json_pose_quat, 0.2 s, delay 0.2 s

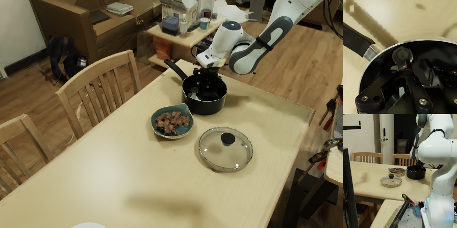R 713 107 51, 27 -1 -96, -91 -31 -25, 26. Camera 359 1027 800, 35 -63 -69, -86 -50 2
{"arm": {"position": [0.713, 0.107, 0.051], "rotation": [0.075, -0.803, 0.580, -0.115], "gripper": 0.026}}

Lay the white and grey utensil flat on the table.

{"arm": {"position": [0.723, 0.106, 0.036], "rotation": [0.079, -0.801, 0.579, -0.126]}}
